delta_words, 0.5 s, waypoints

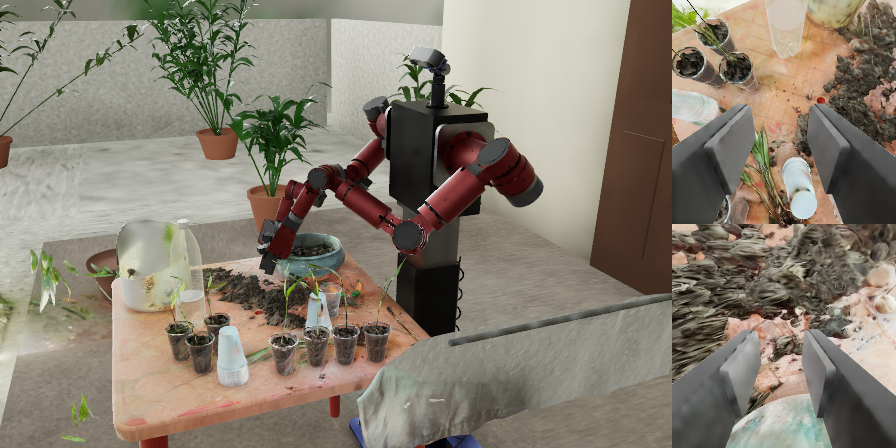R -226 820 1824, -31 94 -18, -50 0 86, 31. L -180 660 1509, -50 87 7, 13 0 99, 39. Camera 879, 0 34 94, 100 0 0

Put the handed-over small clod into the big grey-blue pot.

R left 1 down 39 cw 1 tipright 1 close 2 L right 0 tipaway 0 close 2
